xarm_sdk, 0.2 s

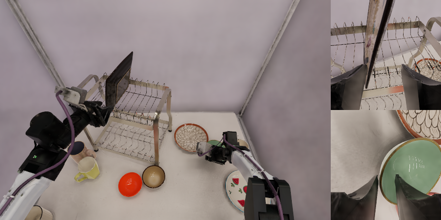R 378 -306 68, 43 33 -84, 90 -23 37, 23. L 381 174 453, 90 -42 10, -42 -91 0, 49. Camera -51 -56 877, 69 1 -72, 1 -100 0
right.set_servo_cartesian([377.7, -306.5, 67.8, 155.9, -23.3, 85.7])
right.set_gripper_position(225)
left.set_servo_cartesian([381.4, 173.8, 453.1, 0.3, -84.5, 154.8])
left.set_gripper_position(484)

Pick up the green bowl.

right.set_servo_cartesian([369.4, -305.9, 49.9, 158.5, -23.6, 85.2])
right.set_gripper_position(212)
left.set_servo_cartesian([381.6, 173.8, 453.6, 0.2, -84.5, 154.9])
left.set_gripper_position(490)
